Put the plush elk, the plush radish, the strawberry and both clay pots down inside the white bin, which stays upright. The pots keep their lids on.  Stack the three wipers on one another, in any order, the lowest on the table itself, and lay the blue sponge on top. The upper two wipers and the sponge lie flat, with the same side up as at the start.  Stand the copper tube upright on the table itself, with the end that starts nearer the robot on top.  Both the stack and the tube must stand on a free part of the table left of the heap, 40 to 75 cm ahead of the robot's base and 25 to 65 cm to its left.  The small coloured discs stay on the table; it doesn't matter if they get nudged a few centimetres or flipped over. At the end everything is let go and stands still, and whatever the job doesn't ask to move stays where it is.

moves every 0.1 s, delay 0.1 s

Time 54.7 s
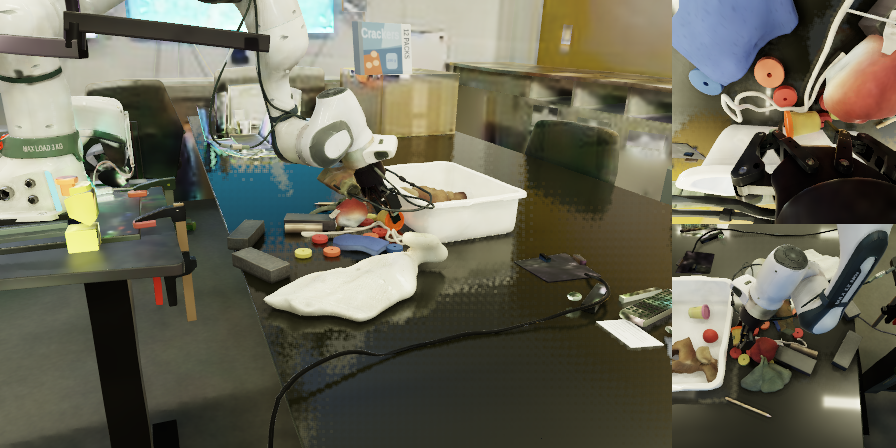C520 R535616573539589524454496589073e443481525

R500506499
R500506499
R500506499
R499506500
R500504501
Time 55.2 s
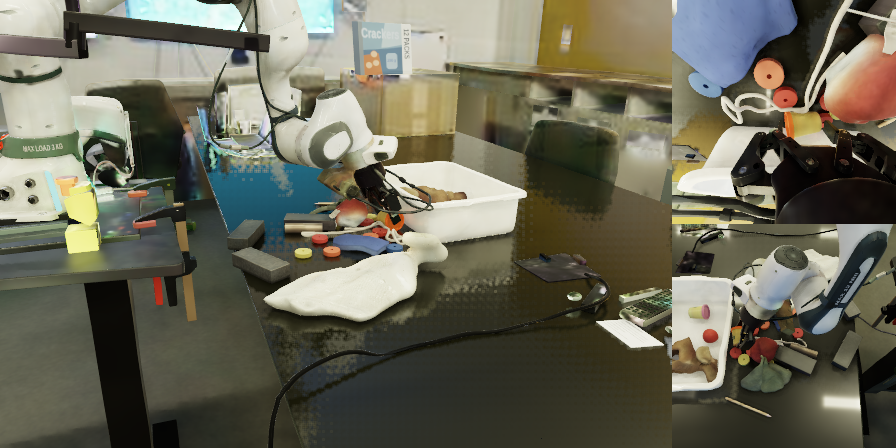C520 R535617573539589524456495590073e443481525

R500502501
hold
hold
hold
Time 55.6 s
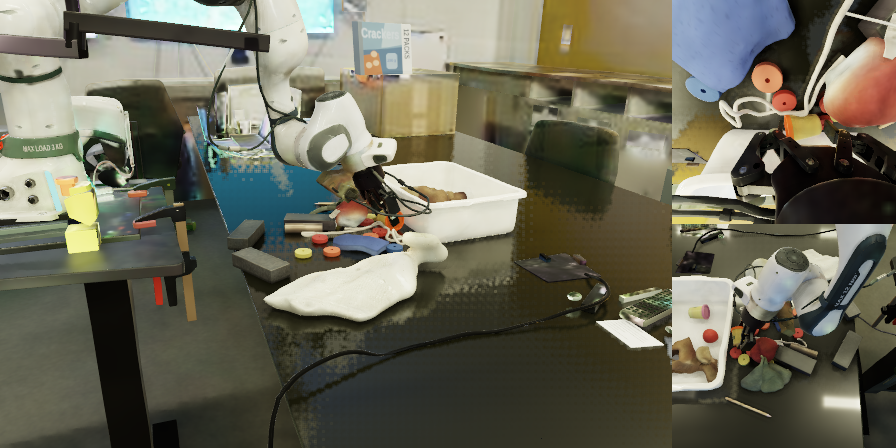C520 R534618573539589524456495590073e444482525

hold
hold
hold
hold
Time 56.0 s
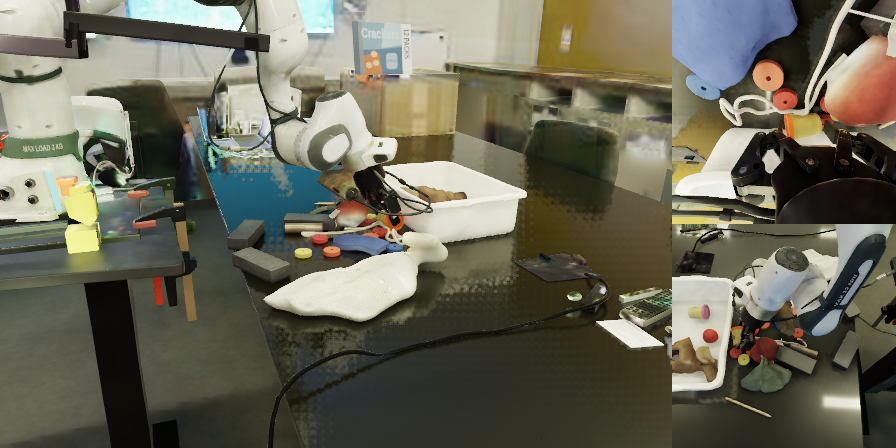C520 R535618573539589524455495589073e444482525

hold
R500501500501500500460
R500501500501500500460
R500501500501500500460
R500500499500500500460
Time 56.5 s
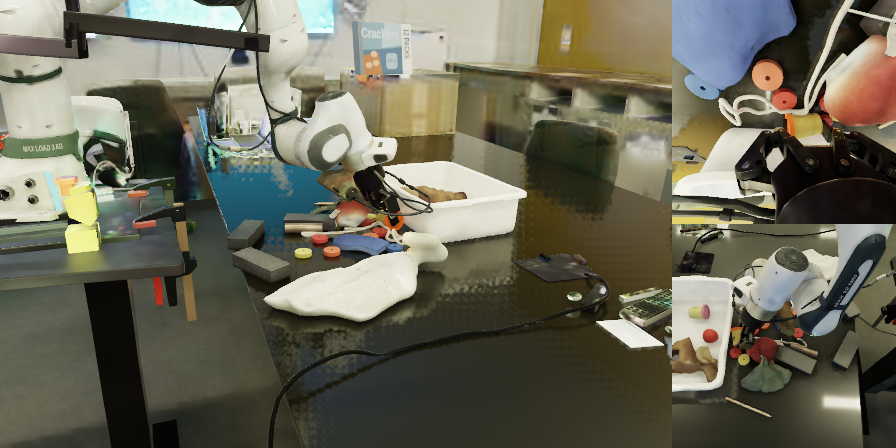C520 R535618573539589524455495589059e444482525

R500501499500500500460
R500501499500500500460
hold
hold
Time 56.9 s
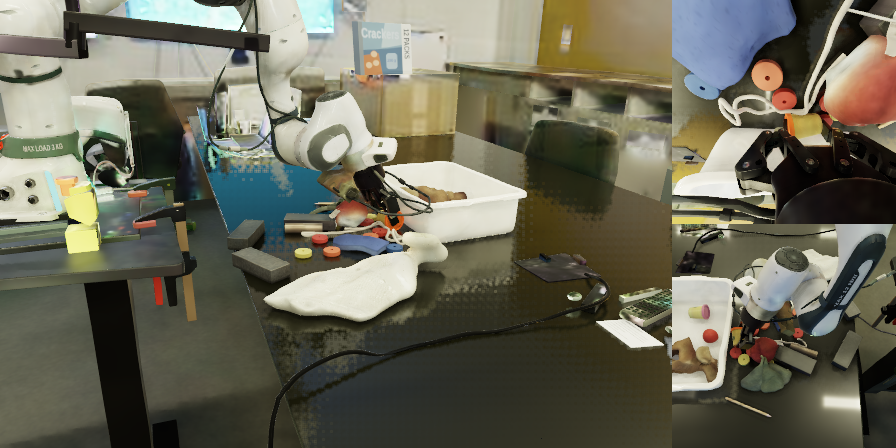C520 R535618573539589525455495589059e444482525

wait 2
R492486495502501500490
R485472490504502499490
R475452485503501500490
R466435480500501502490
R460420477497500503490
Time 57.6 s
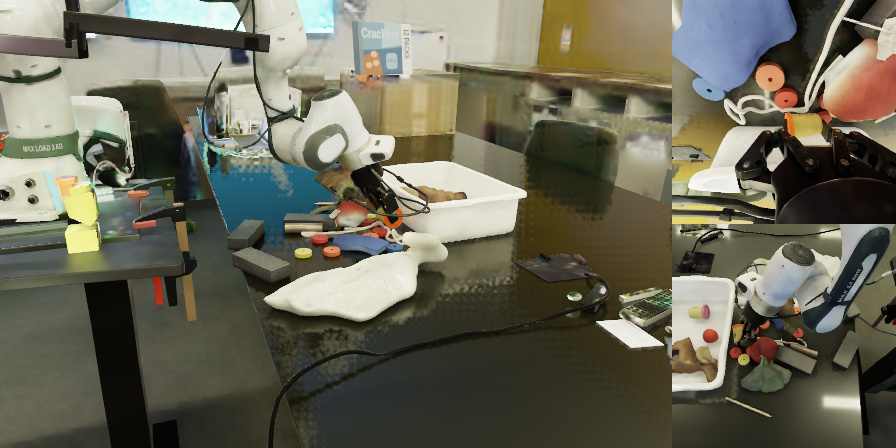C520 R534613571541587527457492590059e443478522

R456412475495499504490
R472417474491501507490
R491424473488504510490
R523448479485506511490
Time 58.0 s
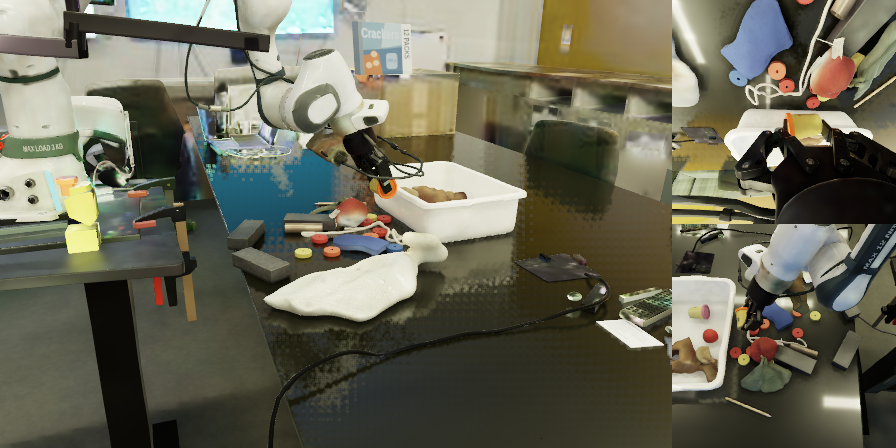C520 R529593567539589524457494590059e436461518

R548470487484508510490
R566489495484508510490
R577501502484507509490
R580519505486507507490
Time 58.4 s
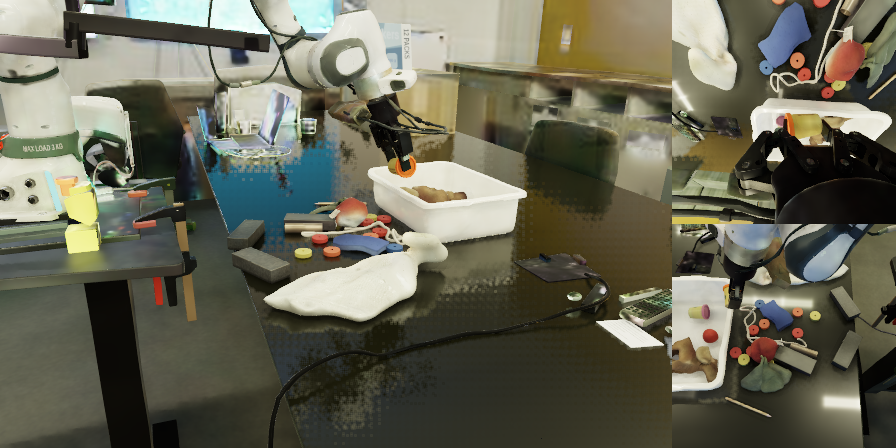C520 R541581561530595508462504593059e433457518

R578532506487506505490
R560530506491504502490
R550542507494503498490
R539550506497503495490
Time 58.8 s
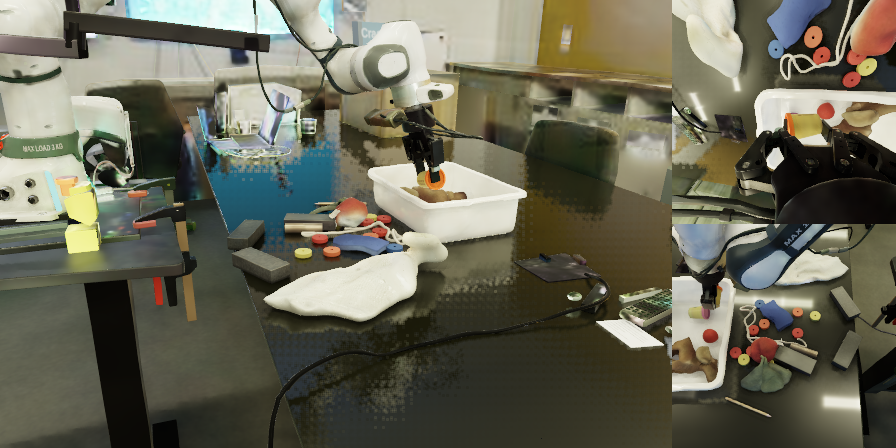C520 R557591561523597497466511594059e442477524

R526555503498502495490
R518555503498502496490
R514539504499501496490
R513524504499501497490
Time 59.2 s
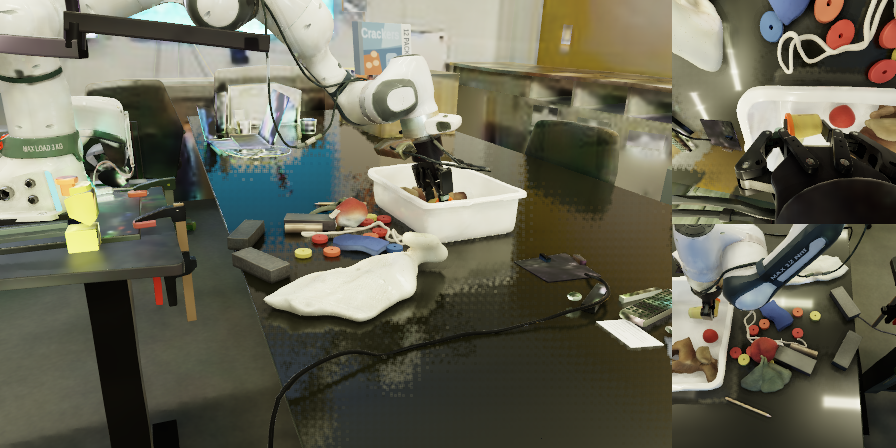C520 R562608561524597496468512594058e445494527

R511512504
R510506503498500498490
R507505503
R505506502497500500490
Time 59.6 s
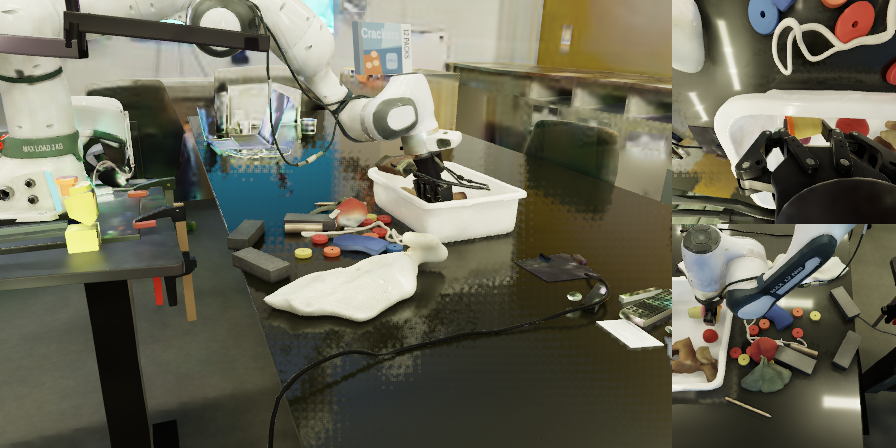C520 R564616561525597496468512594058e446503527

R501503501
R497501500498502501490
R496501500498502501490
R496501500498502501490
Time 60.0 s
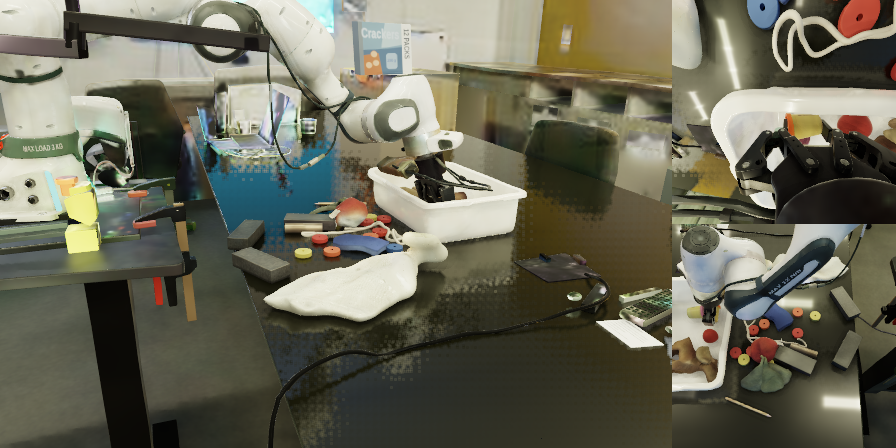C520 R565616561526597496468512594058e446505528

R496501500497501501490
R496501500497501501490
R496501500497501501490
R496501500497501501490
R496501500498501501490
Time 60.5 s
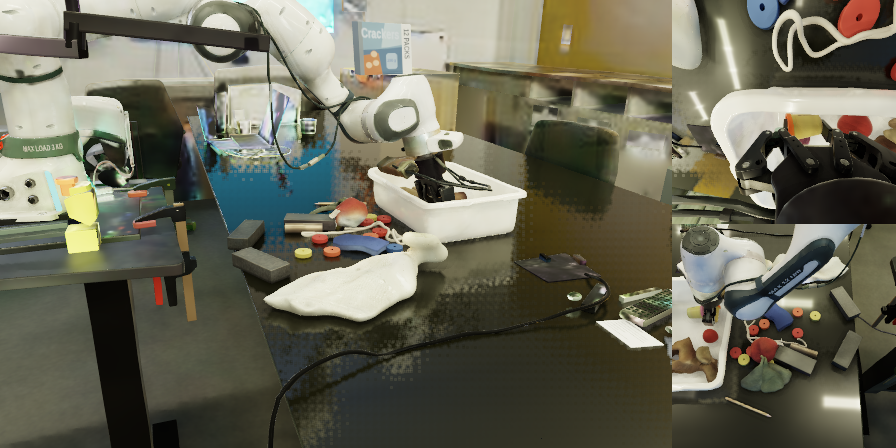C520 R565616561526596496468513594058e446505528

R496501500
R496501500
R496501499
R496501499
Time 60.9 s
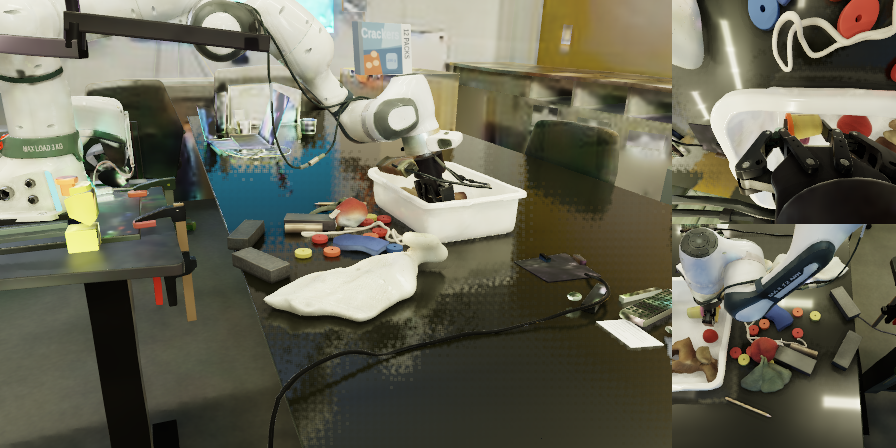C520 R565616561526596494468514594058e445505529

R497501499
R497501499
R497501499
R497501499
